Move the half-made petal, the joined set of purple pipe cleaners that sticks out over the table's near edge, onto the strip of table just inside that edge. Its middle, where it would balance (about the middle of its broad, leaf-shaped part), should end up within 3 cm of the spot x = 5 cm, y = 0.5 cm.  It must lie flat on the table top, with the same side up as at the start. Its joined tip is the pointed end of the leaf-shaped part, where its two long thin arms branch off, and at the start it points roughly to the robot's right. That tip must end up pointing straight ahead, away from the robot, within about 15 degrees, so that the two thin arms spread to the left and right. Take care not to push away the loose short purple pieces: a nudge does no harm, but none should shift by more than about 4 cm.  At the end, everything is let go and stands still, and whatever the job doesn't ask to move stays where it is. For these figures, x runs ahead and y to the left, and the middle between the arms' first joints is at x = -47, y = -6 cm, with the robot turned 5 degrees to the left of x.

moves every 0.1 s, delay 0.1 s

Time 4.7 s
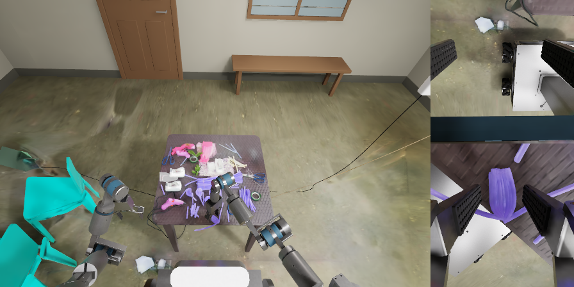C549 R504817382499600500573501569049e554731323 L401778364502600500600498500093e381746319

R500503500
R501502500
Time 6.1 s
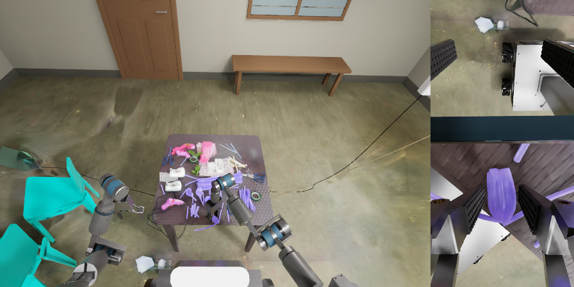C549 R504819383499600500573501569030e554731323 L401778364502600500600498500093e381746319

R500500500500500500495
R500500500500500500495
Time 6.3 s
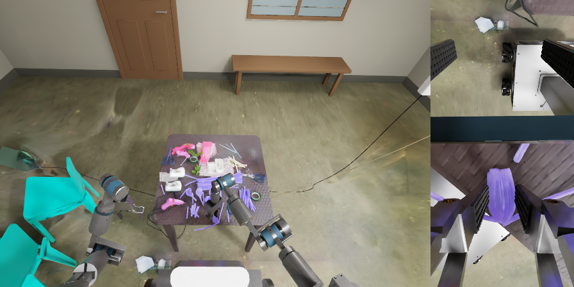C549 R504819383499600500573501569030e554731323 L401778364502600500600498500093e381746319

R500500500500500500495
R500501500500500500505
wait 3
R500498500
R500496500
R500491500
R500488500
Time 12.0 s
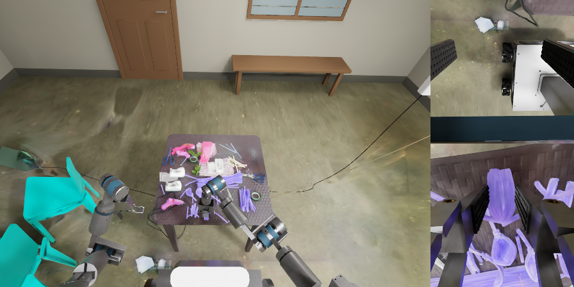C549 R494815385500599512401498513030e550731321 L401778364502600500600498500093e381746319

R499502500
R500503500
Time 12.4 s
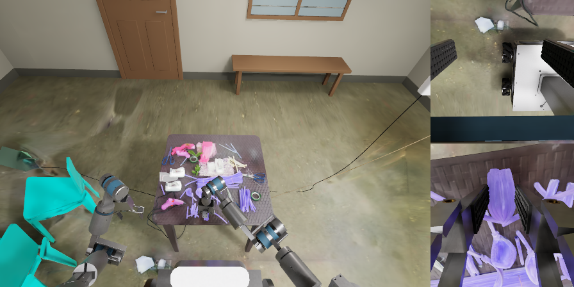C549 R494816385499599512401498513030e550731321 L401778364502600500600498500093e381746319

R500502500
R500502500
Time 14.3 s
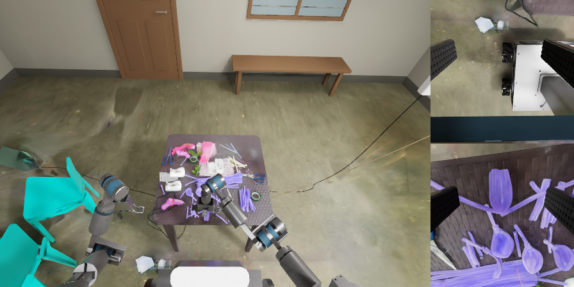C549 R494810384500599512401498512091e550730322 L401778364502600500600498500093e381746319

R501492500
R500488499
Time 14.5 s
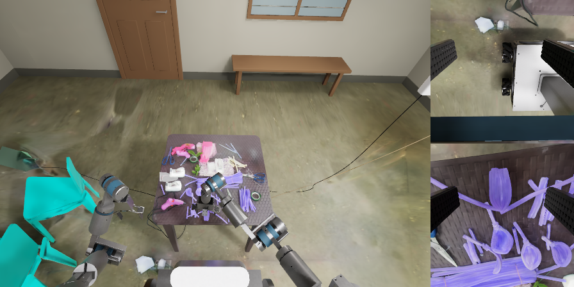C549 R494808384500599512401498512091e550729322 L401778364502600500600498500093e381746319

R500492500
R500497500
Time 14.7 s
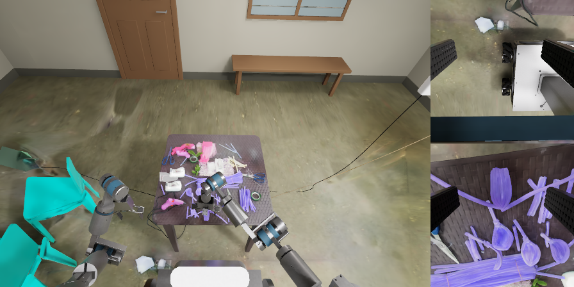C549 R494806384500599512401498512091e550729322 L401778364502600500600498500093e381746319

hold
hold
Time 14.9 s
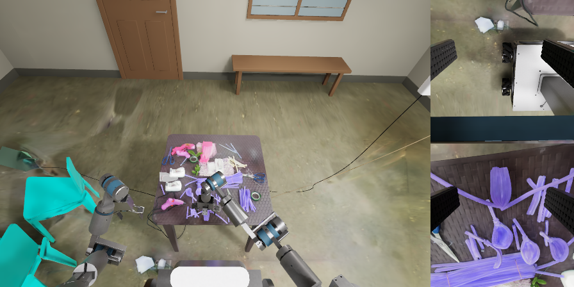C549 R494805384500599512401498512091e550729322 L401778364502600500600498500093e381746319

hold
hold
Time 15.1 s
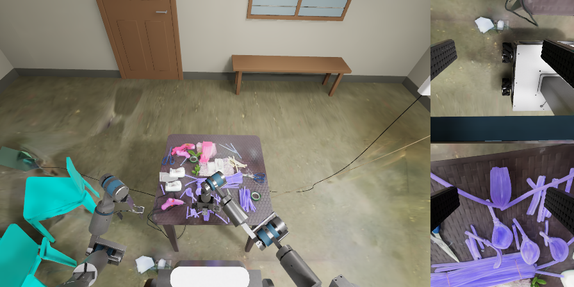C549 R494805384500599512401498512091e550729322 L401778364502600500600498500093e381746319

hold
hold
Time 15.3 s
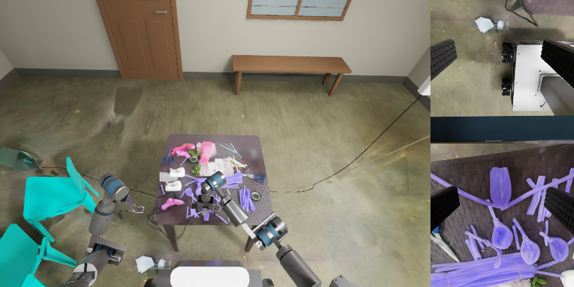C549 R494805384500599512401498512091e550729322 L401778364502600500600498500093e381746319

hold
hold
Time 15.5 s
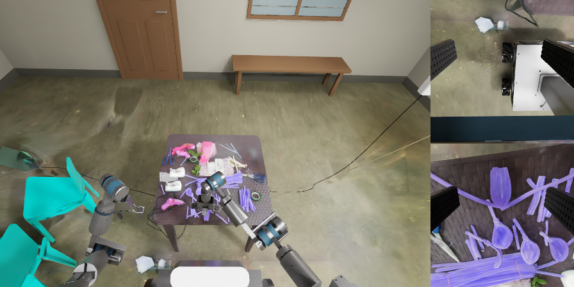C549 R494805384500599512401498512091e550729322 L401778364502600500600498500093e381746319

hold
hold
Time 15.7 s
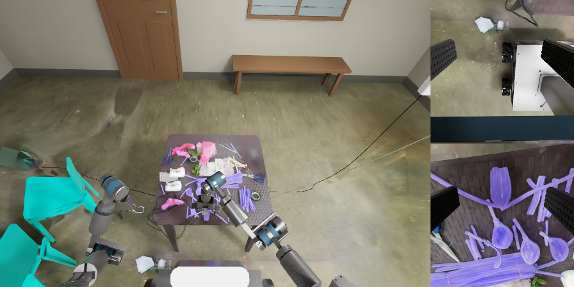C549 R494805384500599512401498512091e550729322 L401778364502600500600498500093e381746319

hold
hold
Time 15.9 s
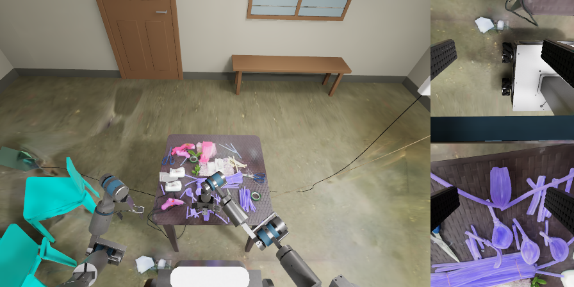C549 R494805384500599512401498512091e550729322 L401778364502600500600498500093e381746319

hold
hold
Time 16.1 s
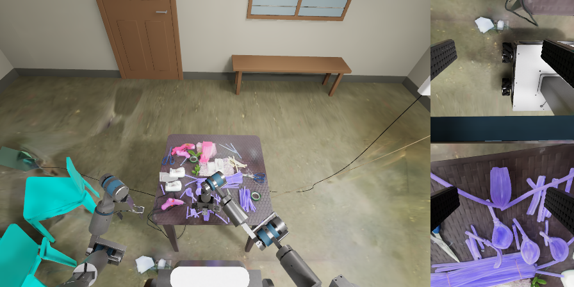C549 R494805384500599512401498512091e550729322 L401778364502600500600498500093e381746319

done
